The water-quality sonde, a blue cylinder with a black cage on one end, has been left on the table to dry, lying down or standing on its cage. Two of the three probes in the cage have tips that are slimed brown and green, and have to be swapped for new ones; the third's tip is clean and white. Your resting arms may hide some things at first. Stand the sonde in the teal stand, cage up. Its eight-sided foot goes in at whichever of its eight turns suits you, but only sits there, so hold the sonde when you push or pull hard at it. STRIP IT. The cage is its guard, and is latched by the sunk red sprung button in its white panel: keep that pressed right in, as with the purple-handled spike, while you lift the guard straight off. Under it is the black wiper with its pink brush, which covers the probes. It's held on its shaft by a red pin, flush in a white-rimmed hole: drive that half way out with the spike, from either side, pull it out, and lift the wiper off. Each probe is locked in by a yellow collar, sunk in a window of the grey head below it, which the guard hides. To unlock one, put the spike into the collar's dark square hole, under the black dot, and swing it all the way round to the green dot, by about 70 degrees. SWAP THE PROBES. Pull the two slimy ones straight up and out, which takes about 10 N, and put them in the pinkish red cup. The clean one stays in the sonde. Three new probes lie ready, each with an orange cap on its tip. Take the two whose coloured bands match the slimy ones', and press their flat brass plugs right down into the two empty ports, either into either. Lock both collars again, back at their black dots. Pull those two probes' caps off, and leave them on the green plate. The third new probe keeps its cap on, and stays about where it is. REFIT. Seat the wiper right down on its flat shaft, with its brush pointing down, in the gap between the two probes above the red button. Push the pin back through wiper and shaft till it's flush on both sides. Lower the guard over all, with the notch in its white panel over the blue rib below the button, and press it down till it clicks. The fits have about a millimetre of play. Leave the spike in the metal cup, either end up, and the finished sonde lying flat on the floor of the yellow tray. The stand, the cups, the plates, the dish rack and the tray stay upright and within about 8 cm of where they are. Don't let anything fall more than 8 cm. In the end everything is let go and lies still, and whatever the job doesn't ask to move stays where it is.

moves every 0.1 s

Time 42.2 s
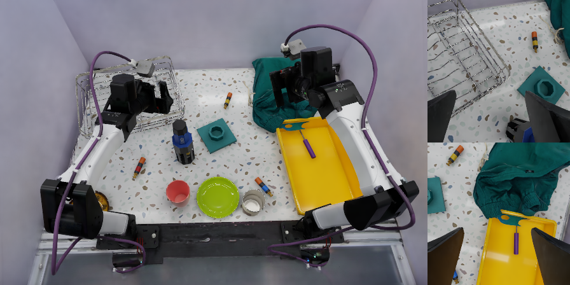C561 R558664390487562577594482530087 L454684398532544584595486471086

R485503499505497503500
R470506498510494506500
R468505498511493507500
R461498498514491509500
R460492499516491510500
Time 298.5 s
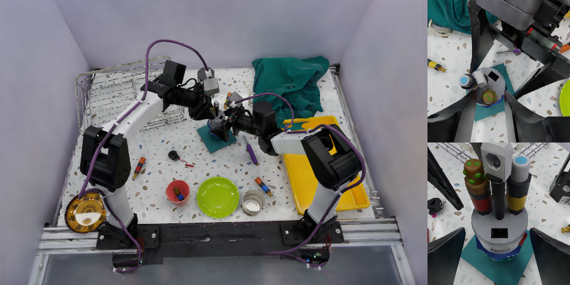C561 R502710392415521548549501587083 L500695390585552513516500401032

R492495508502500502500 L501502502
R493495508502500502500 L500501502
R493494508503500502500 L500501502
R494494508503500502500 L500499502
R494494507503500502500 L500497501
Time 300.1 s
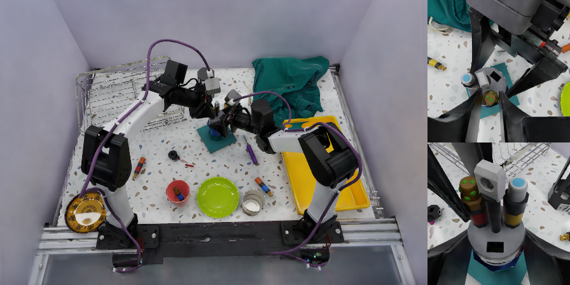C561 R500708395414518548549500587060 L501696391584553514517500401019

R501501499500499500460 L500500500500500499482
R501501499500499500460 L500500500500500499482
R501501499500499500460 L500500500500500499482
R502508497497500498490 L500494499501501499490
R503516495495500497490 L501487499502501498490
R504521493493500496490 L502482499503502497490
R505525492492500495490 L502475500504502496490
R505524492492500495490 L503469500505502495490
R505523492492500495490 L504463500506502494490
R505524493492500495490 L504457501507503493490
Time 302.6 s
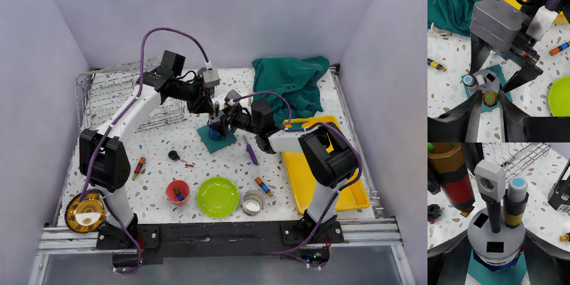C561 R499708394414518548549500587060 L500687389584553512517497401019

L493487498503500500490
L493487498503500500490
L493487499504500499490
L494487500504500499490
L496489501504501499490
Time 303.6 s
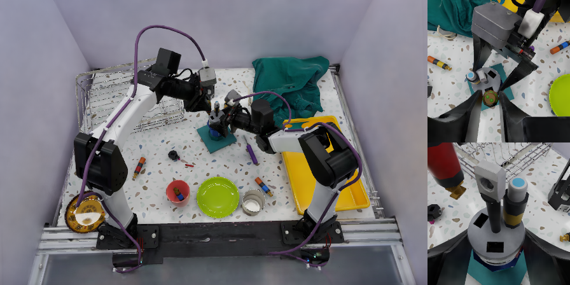C561 R499708394414518548549500587060 L498683388584553514516501401019

L502503500
L502503500
L502503501
L501503501
L501503501
L501503501
L501503501
L501503501
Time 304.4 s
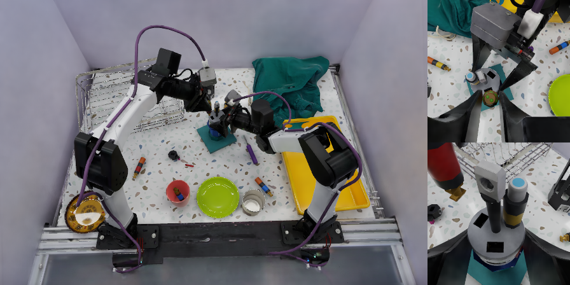C561 R499708394414518548549500587060 L498683388584552514516500401019

L501502501
hold
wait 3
L493504488496495505490
L485509477491491510490
L477513464488487514490
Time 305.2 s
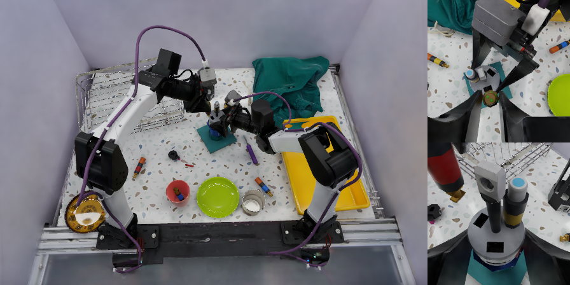C561 R499708394414518548548500587060 L497685387582555514519497402019

L470514454486484517490
L474510458489486515490
L475509458491486515490
L473514458491485515490
L473518456490485516490
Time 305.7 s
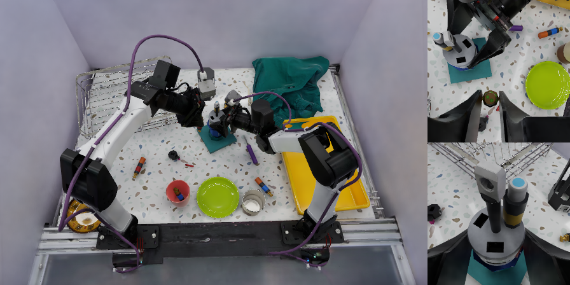C561 R499708394414518548548500587060 L491687373572567518533490406019

L471516454491484516490
L470513455493483516490
L469515455493483515490
L468516454494482515490
L467517455495481515490
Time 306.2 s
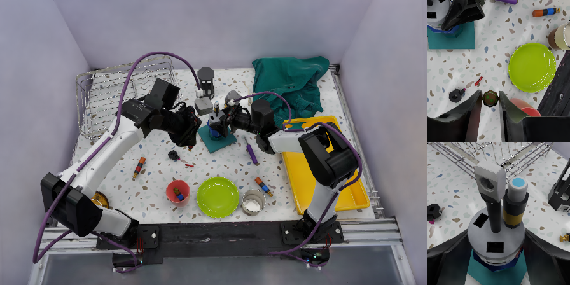C561 R500708394414518548548500587060 L485688358561576522546488412019

L468518456495480516490
L467517457497480515490
L466517458498479515490
L466518461499480514490
L471516472499483512490
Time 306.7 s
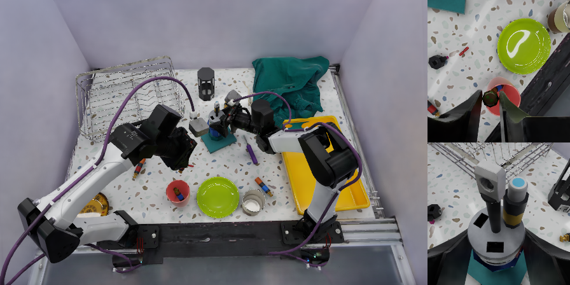C561 R500708394414518548548500588060 L478691340548583529561492421019

L476514478500487510490
L480515481501491509490
L483515480501494508490
L483512481502495507490
L484510486502495506490
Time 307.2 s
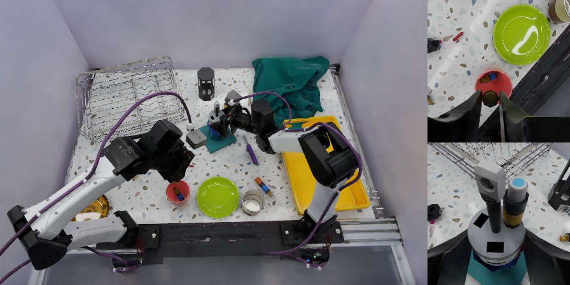C561 R500708394414518548548500588060 L476692332543584531565495424019

L485511489501495506490
L485512490501495506490
L486513490501496507490
L486512490502496506490
L486511492502496506490
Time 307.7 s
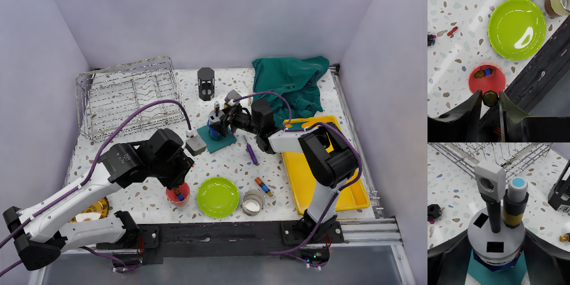C561 R500708394414518548548500588060 L476692328543585531565495424019

L486511495502496506490
L487510498501496506490
L487511500501496506490
L487511501501496506490
L488511501501496506490
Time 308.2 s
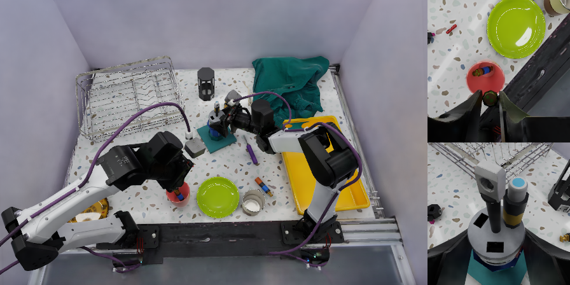C561 R500708394414518548548500588060 L475692327543585532565495424019

L488511501501497506490
L489509501501497505490
L493505500501498503490
L496501500
hold
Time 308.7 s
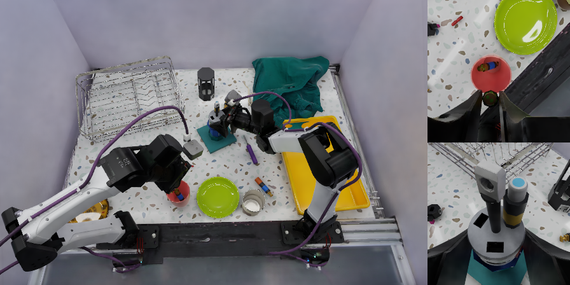C561 R500708394414518548548500588060 L472695327538586534568499426019

hold
hold
hold
L505511503501501498490
L509521507502501496490
L509531507503501496490
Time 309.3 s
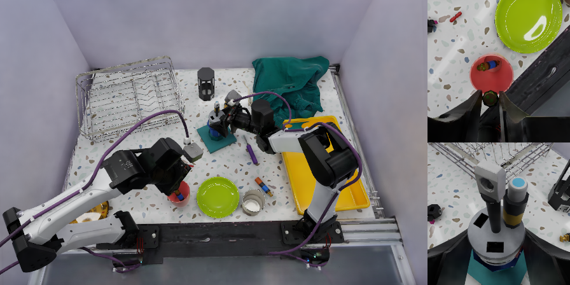C561 R500708394414518548548500588060 L471700326536587533568500427019

L511531509504501494490
L512528509505501493490
L513524510505501493490
L513516510505501493490
L511511509504501495490
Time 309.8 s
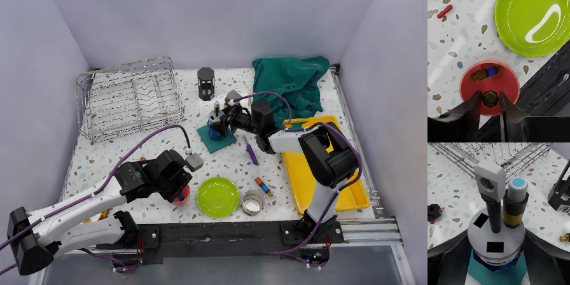C561 R500708394414518548548500588060 L472714326537587533568500426019

L509508507503501496490
L506507505502501497490
L505507504502501498490
L504506504
L504505504501501498490
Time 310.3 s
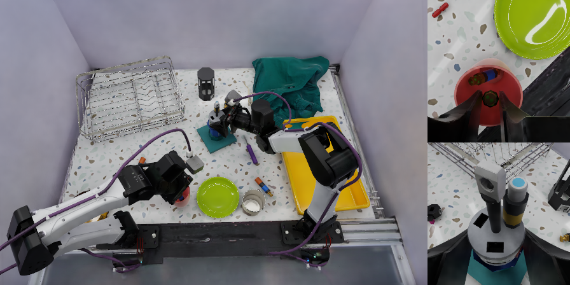C561 R500708394414518548548500588060 L471718326536587533568500426019

L504505504
L504505503
L503504504
L503502504
L504499504
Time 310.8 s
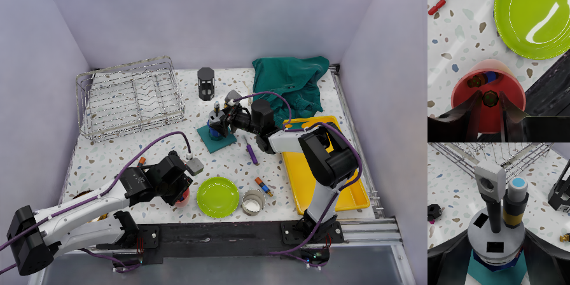C561 R500708394414518548548500588060 L471720326536587533568500426019

L504498504
L503498504
L503497504
L503498504
L503498503
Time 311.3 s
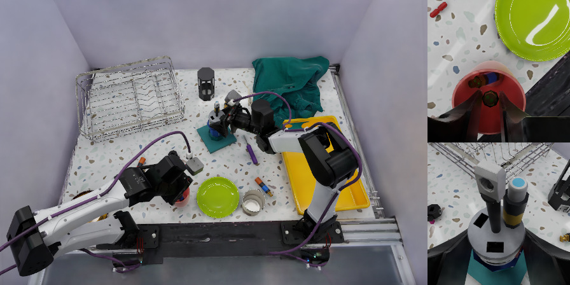C561 R500708394414518548548500588060 L472720327537586534568500426019

L502498502
hold
hold
hold
hold
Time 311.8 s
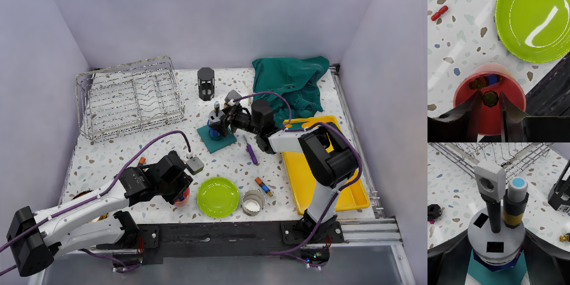C561 R500708394414518548548500588060 L472720327538586534567500426019

L500500500499500501514
L500500500499500501509
L500500500500500501509
hold
hold
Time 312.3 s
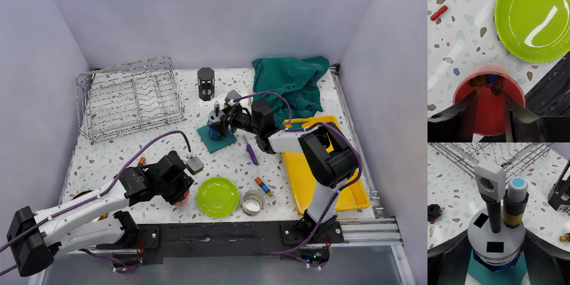C561 R500708394414518548548500588060 L472720327538586534567500426029

hold
L494484495498501504500
L488468491496502506500
L480459501495499508500
L471461510494495509500
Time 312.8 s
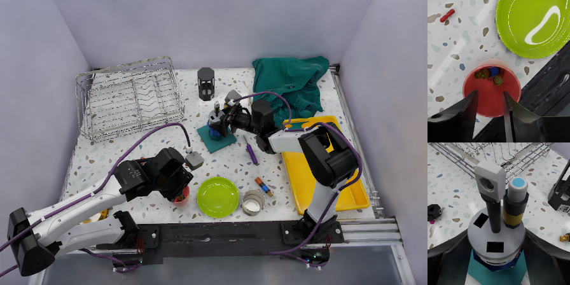C561 R500708394414518548548500588060 L471710328537587534568500426029

L461479518491491512500
L457491520490489513500
L462496518490491511500
L465499520492491509500
L468499524494491507500
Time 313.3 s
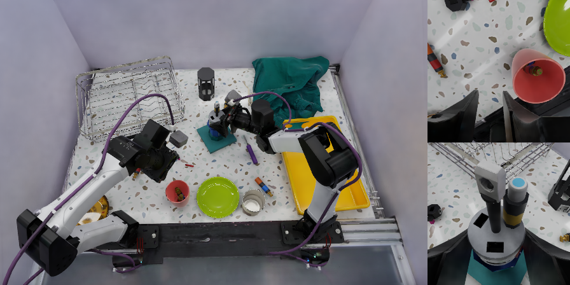C561 R500708394414518548548500588060 L456707339519593530580503440029

L472501524495492506500
L474509524494492504500
L475515523494493502500
L474519526495492501500
L482514522498495500500
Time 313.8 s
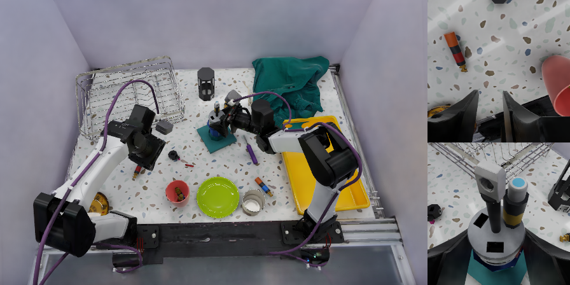C561 R500708394414518548548500588060 L444712348509597524588504453029

L484518521498495500513
L483522520497494500513
L479527520495492500510
L481526516495493501500
L484523510495494500500
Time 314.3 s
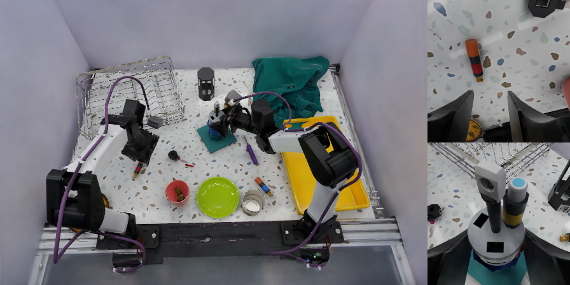C561 R500708394414518548548500588060 L436721356505598519593503462041

L487519506495496500500
L487518503494495500500
L489517501494496500500
L492513501495497500500
L493509501496497500500
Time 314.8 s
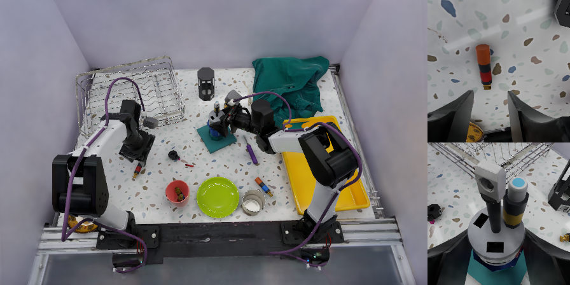C561 R500708394414518548548500588060 L432727358503599513595502468041

L494508501497498500500
L494507501497498500500
L494506502497498500500
L494505502497497500500
L495503501
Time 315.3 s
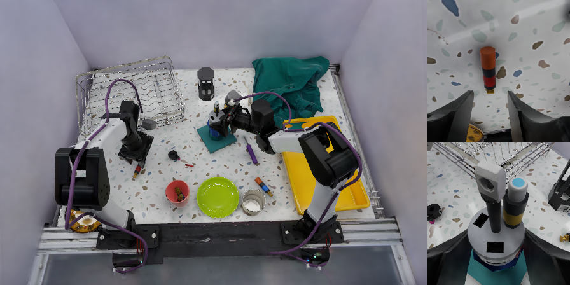C561 R500708394414518548548500588060 L430730358503600509595500470041

L497499502
L499497502
L499497502
L499497501
L499497501
L499498501
hold
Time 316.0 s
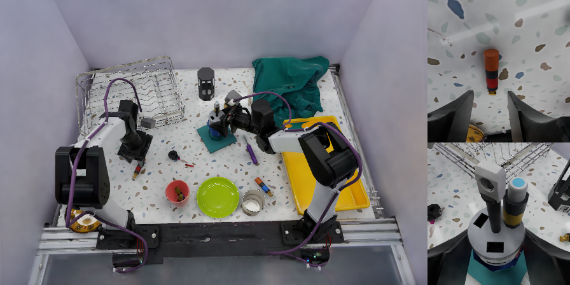C561 R500708394414518548548500588060 L429730359502599510596501471041

L500499498
L500500497
L500500496
L500500497
L500500498
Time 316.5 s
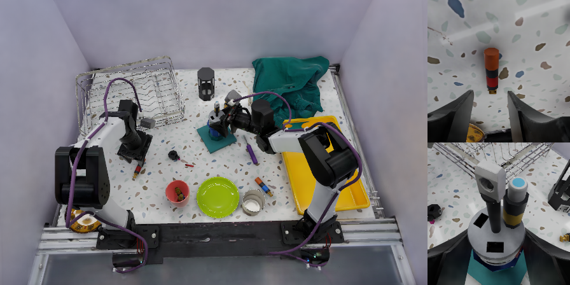C561 R500708394414518548548500588060 L429730358502600509596500471041

hold
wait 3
L501508504502500499500
L501514506503500499500
L502519508504501499500
L502520507504501499500
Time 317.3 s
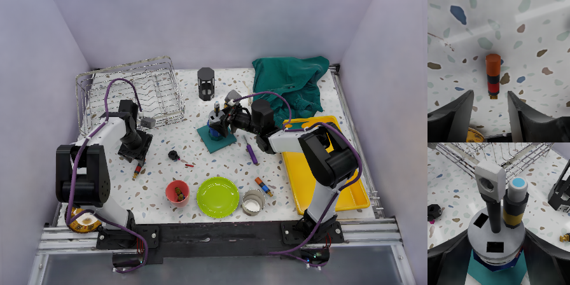C561 R500708394414518548548500588060 L429732360503599511596501471041

L501519500501501499500
L501517497
L501515494499501500500
L501516492
L501515491498501500500
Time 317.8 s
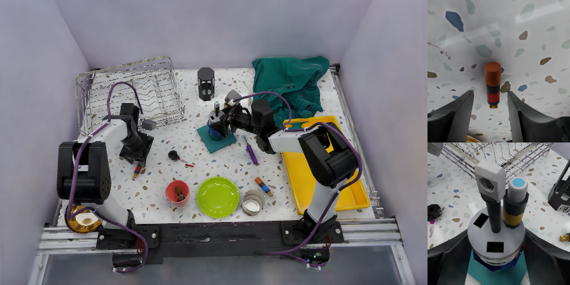C561 R500708394414518548548500588060 L429736360503599511596500472041

L501516491497501500500
L501513492
L501510494
L501508494
L501507494
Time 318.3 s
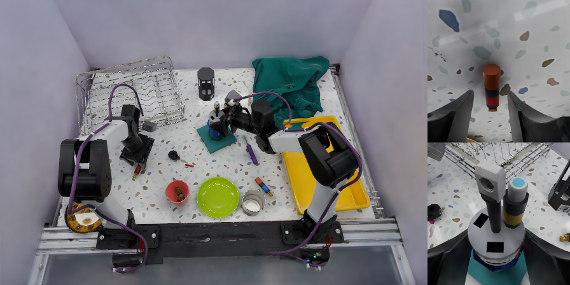C561 R500708394414518548548500588060 L429738359503600509596500472041

L501507494
L501507494
L501505495
L501503498
hold
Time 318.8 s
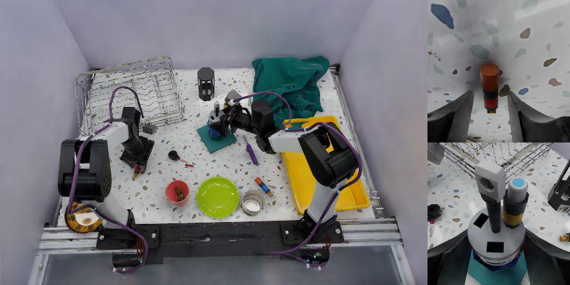C561 R500708394414518548548500588060 L429739358503600509596500471041

hold
hold
hold
hold
L500499499500500500460
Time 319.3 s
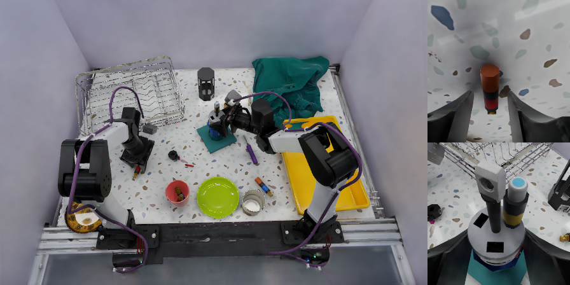C561 R500708394414518548548500588060 L429739358503600509596500471041

L500499499500500500460
L500499499500500500471
L500499500500500500483
L500499500500500500483
L500499500500500500483
L504483500501499499490
L507468500502498497490
L515462508509498494490
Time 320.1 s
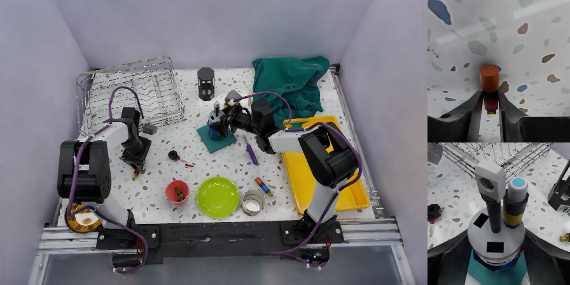C561 R500708394414518548548500588060 L429737357504600508596499471017

L522460520518498491490
L529465526523499489490
L532470527524499487490
L534474524524500486490
L535475522524500485490
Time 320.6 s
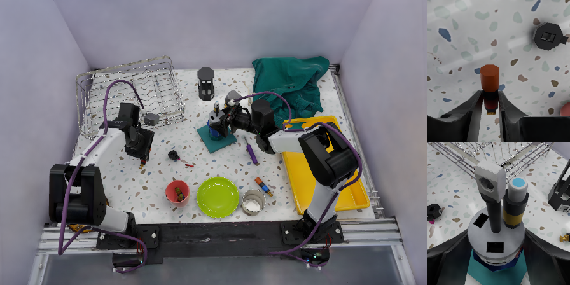C561 R500708394414518548548500588060 L438726363515594532595496469017

L536472524525501484490
L537469527526501483490
L537467528526502483490
L538466528527503483490
L539464527527505482490
